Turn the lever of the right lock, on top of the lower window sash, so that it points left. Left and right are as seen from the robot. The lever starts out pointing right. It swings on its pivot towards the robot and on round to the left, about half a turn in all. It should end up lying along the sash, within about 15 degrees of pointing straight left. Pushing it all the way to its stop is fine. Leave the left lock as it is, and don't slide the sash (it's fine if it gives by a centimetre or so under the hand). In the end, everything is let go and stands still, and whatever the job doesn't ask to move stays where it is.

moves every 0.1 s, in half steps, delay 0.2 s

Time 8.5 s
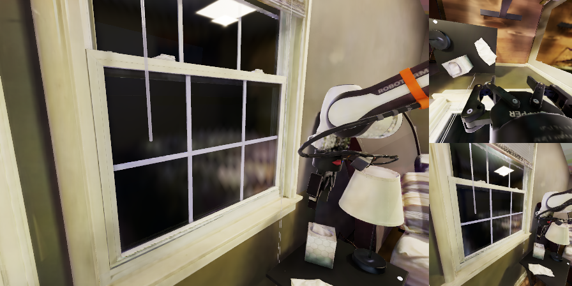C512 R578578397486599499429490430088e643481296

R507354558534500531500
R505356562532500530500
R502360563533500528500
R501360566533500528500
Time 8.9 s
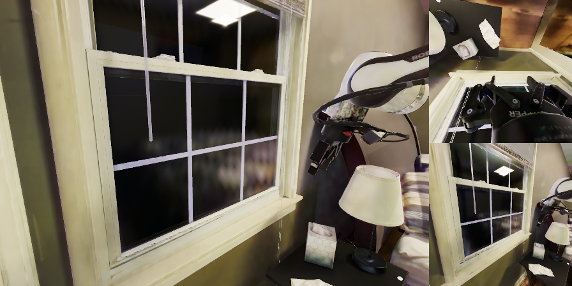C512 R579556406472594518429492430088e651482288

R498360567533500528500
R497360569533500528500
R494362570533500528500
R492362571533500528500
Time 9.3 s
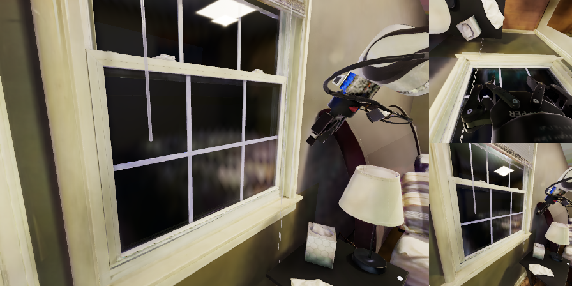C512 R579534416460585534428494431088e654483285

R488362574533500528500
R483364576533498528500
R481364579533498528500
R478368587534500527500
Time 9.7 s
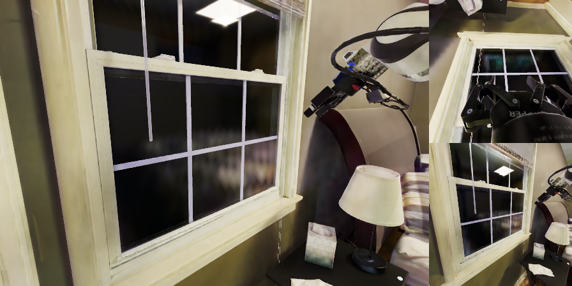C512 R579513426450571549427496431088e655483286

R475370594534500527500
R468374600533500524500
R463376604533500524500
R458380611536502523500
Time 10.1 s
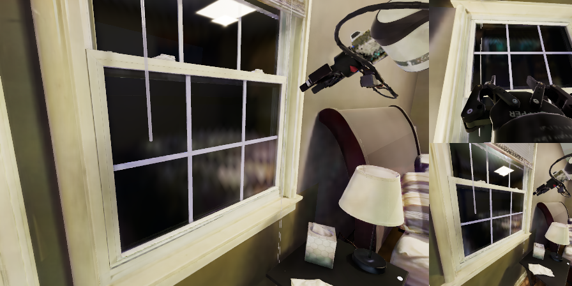C512 R576493437441554560427496432088e654483291

R452384614536502523500
R449400613535502520500
R445414611531504519500
R456438587525504512500
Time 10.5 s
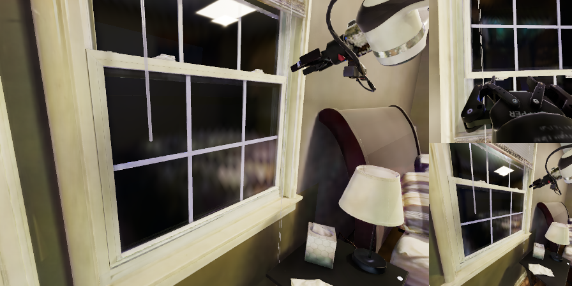C512 R572476451435534568427496432088e649482300

R466458566520504505500
R475470546514502502500
R482474534513502501500
R488476527513500501500
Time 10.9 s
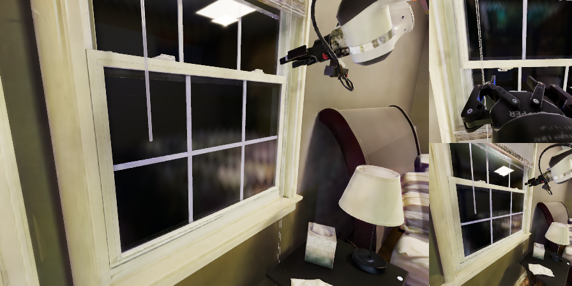C512 R565469462434523571426497433088e640482309

R489478524510500502500
R492484518508500502500
R492488514507500499500
R494490508507500499500
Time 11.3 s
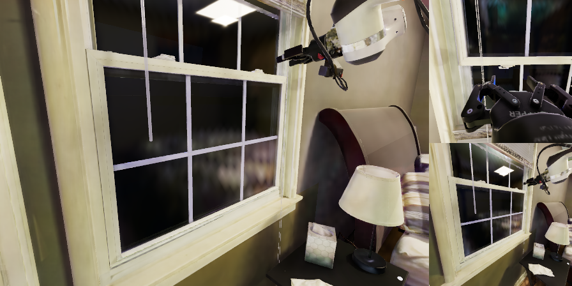C512 R564467465434519572426498433088e636483312

R495490506505500498500
R498492505
R498492505
R498494505
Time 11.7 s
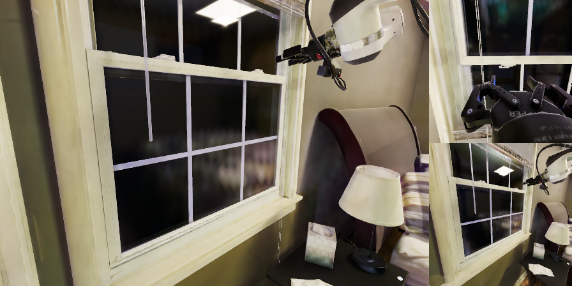C512 R563467466434519573426498433088e635483312

R497496503
hold
hold
hold
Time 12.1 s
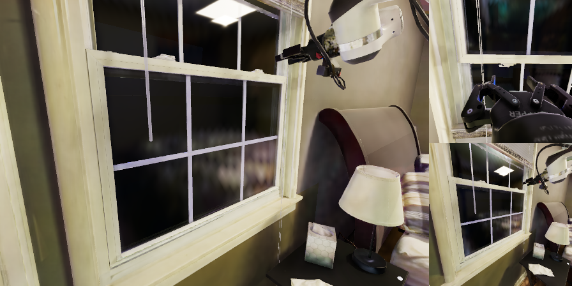C512 R563466466434518573426500433088e634483313

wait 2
R479504521
R459508543
R452510548
R439514560
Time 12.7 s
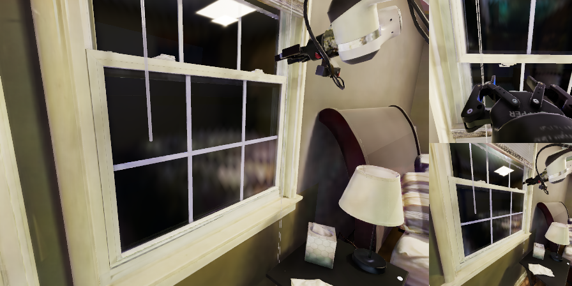C512 R562465467434517573426500433088e632484314

R434514569
R444510565
R456514568
R466516566
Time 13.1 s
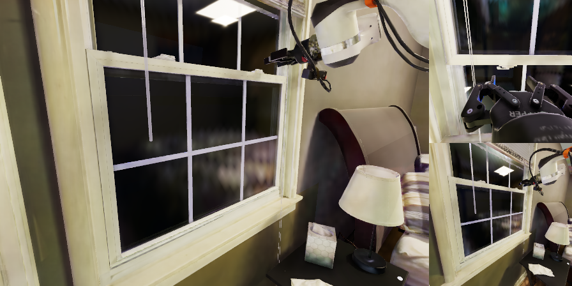C512 R553467474434517573426500433088e623487320

R473516560
R479514552
R482510544
R485508537
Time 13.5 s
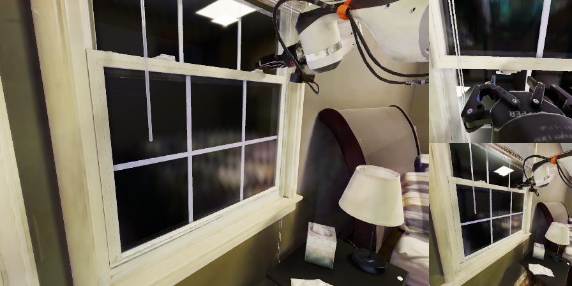C512 R547469481434517574426502433088e615492327

R490508533494498504500
R493508530494498504500
R495508526494498504500
R495508526491498505500
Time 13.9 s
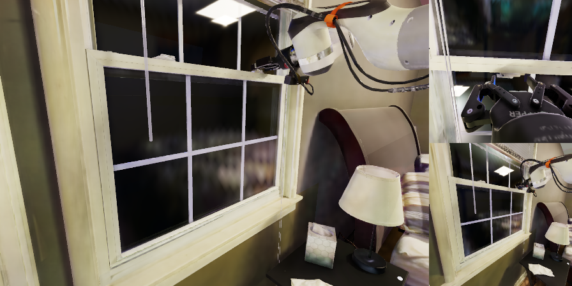C512 R544470485435517574425504433088e611495332

R494510523491498505500
R497508521491498505500
R501508516493498506500
R505506513493498506500
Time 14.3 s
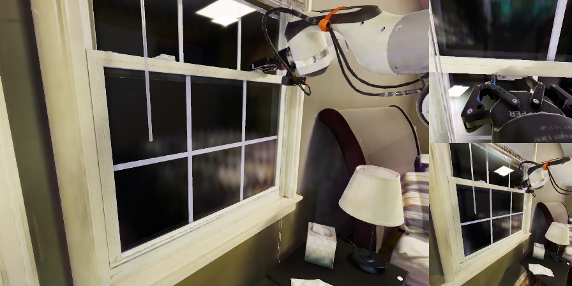C512 R542471488435517574426504433088e609497334

R507506510491498505500
R509506509492498503500
R507506508492498503500
R508506506495498502500
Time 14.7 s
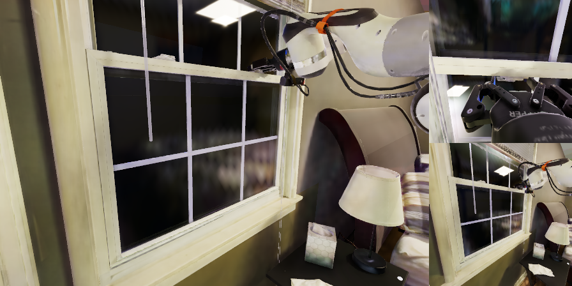C512 R541471489435516574426503433088e608499336

R506506505
R502504501
hold
hold
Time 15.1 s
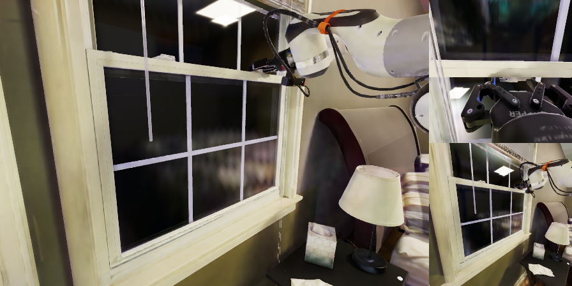C512 R543472490434517573426500433088e609499337

hold
hold
hold
hold
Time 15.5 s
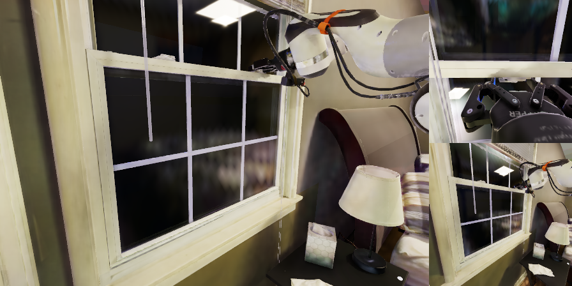C512 R542472490433517573426500432088e609499337

R496502494
R490502489
R484502482
R481502478
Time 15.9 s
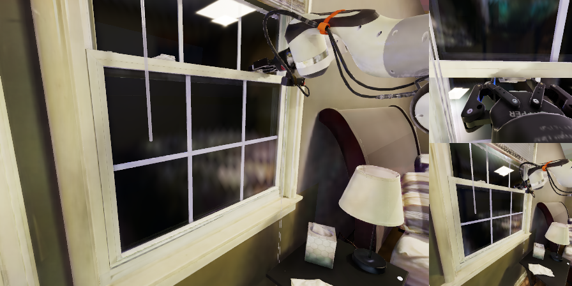C512 R542472490433517573426501432088e609499337

R481502474
R486502474
R485502471
R488504464
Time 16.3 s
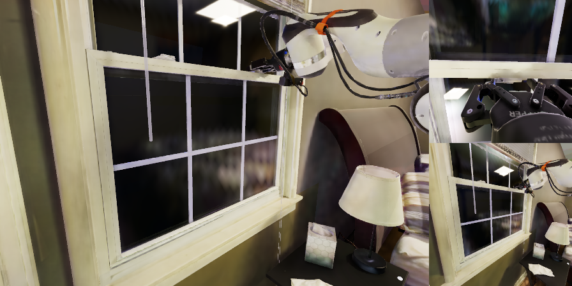C512 R540472488434518573426501432088e609499336

R492504455
R492504455
R496504450
R497504448
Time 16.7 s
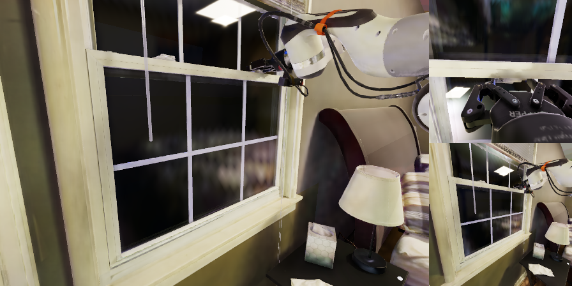C512 R540472488435517574425502434088e609498335

R501504445
R500504443
R501506441
R497506444
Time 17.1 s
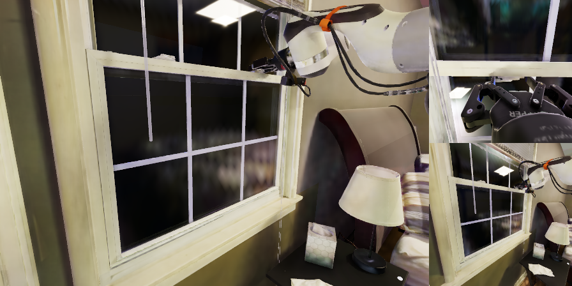C512 R542472486435518574425500434088e610496332

R493506444
R489506442
R488508449
R481506450
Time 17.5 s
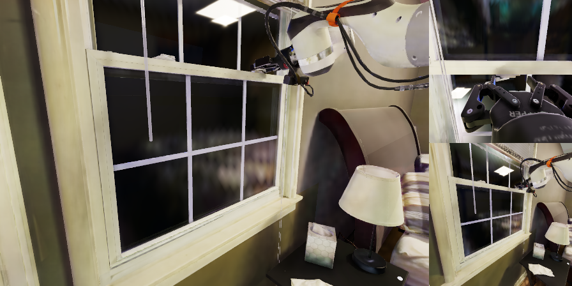C512 R543471482435518574425499434088e613493329

R479506451
R477508454
R476508456
R477508459
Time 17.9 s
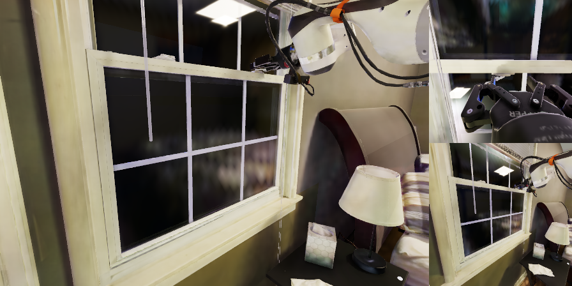C512 R542471478435518574425500434088e614491326

R482508463
R483506466
R483506466
R480506467
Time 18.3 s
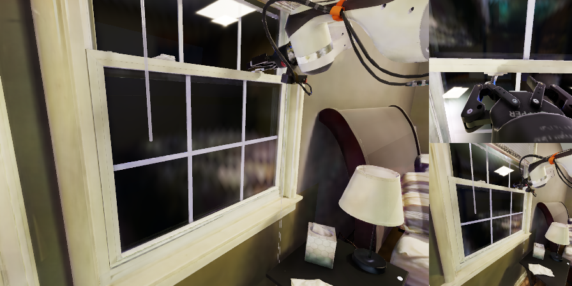C512 R538471475434517573426501433088e614491324

R474504466
R469502466
R470502469
R470502475
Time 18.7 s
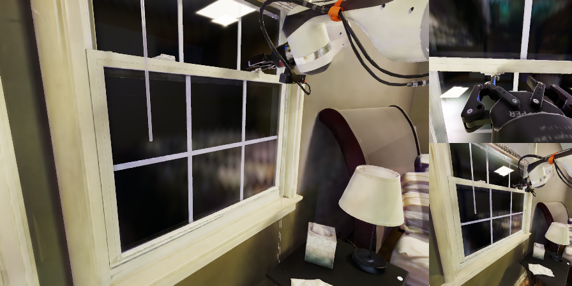C512 R536471474434518573426502433088e614491324

R473502481
R475502488
R482500492
R481500498
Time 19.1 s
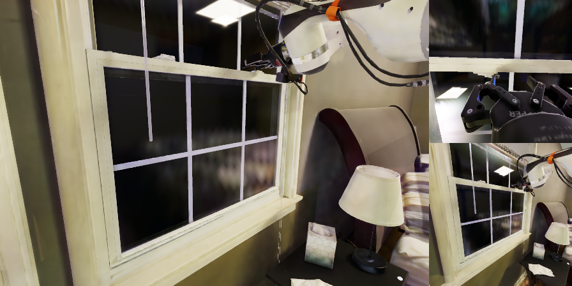C512 R532470472434518573426501432088e613491323

R480500504
R478502510
R480502511
R487502509
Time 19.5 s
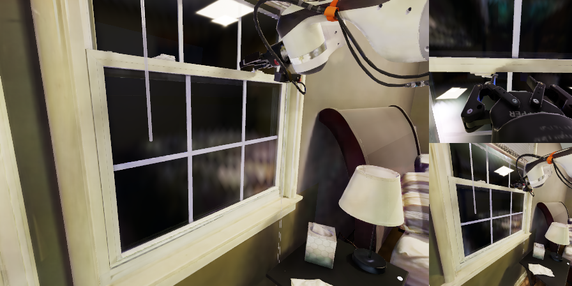C512 R531470472433518572427500432088e612491324

R493502510
R498502508
R501502507
R501502507
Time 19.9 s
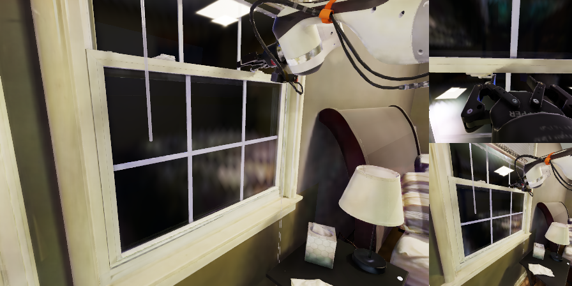C512 R528470472433518572427501432088e611492325

R502502505
R502502505
hold
hold
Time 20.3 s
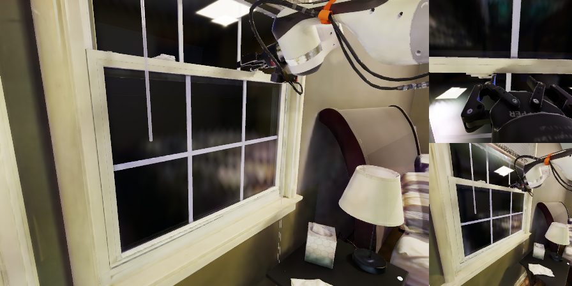C512 R528470473433518573426501432088e610492325

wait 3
R514496484
R527492470
R544470447
R556454425
R563436410
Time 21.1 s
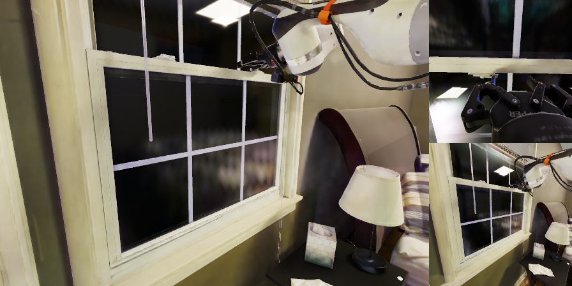C512 R530469473434517573426501433088e611492324

R565428402
R556438411496496500500
R546452422496496500500
R526482444494494499500
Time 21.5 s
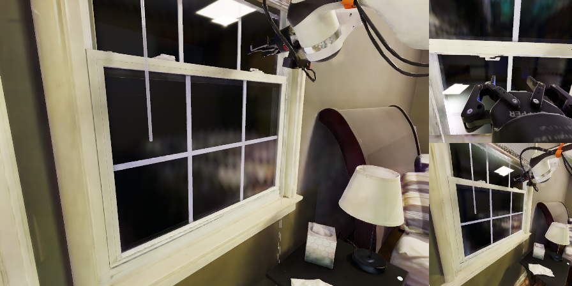C512 R538457465435516575425502434088e619487319

R511506461494494499500
R500520471495494498500
R496522476495496496500
R495520478497496497500
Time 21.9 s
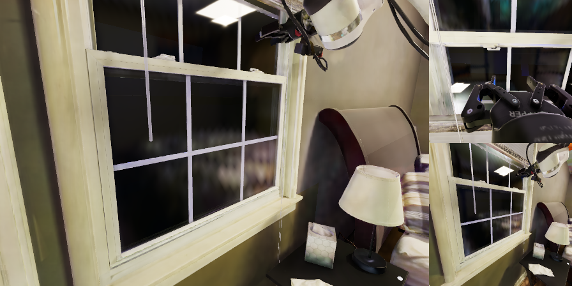C512 R543450460435515574425500434088e626485315

R497514477497496497500
R500510480
R505504485
R504502491
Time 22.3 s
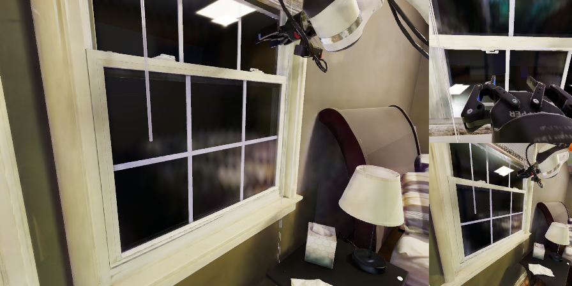C512 R542452458435517574425500434088e627484314

R504500495
R500500500
hold
R496500505
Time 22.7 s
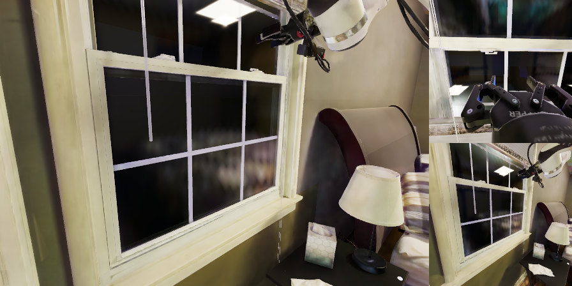C512 R543453456434518573426500433088e630484313

R498498505
R498498505
R498498505
R498498505
R498498505
R498498505
R500496504
R500494504
R500494504
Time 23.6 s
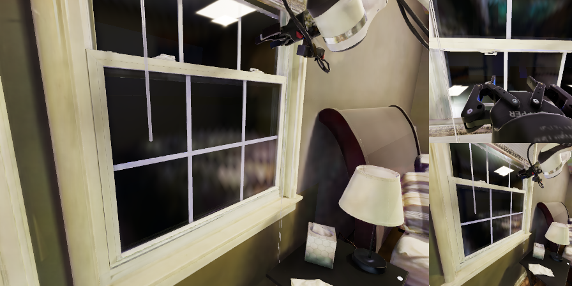C512 R542453456434518573426500433088e630484313

R503494503
R503498503
R503500503
R503500503
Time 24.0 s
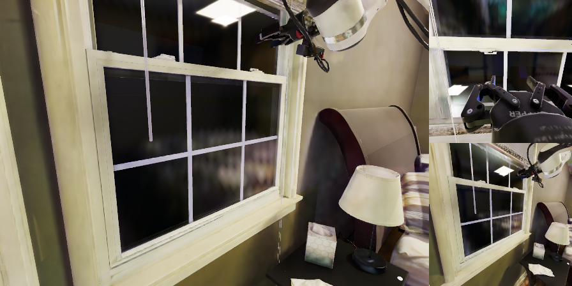C512 R542453456434518573426500433088e629484313

R503500503
hold
hold
hold
hold
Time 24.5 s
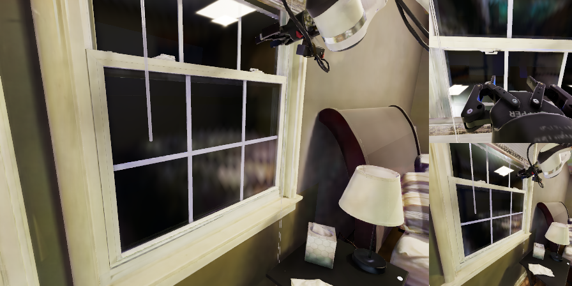C512 R543453457434518573426500433088e629484313

hold
hold
hold
hold
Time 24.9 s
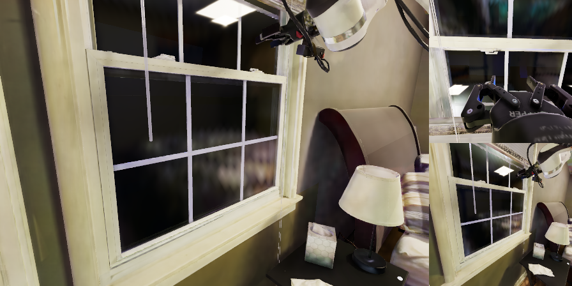C512 R543453457434518573426500433088e629484313

hold
hold
hold
hold
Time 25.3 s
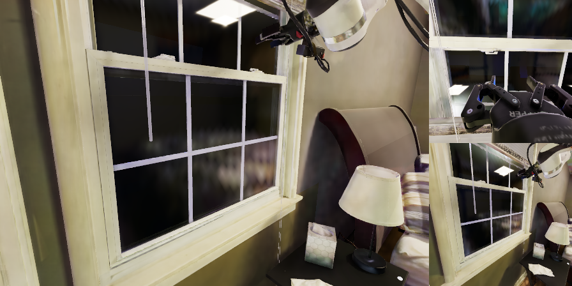C512 R543453457434518573426500433088e629484313

hold
hold
hold
hold
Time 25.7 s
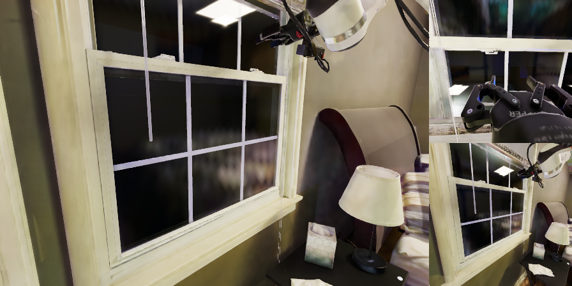C512 R543453457434518573426500433088e629484313

done
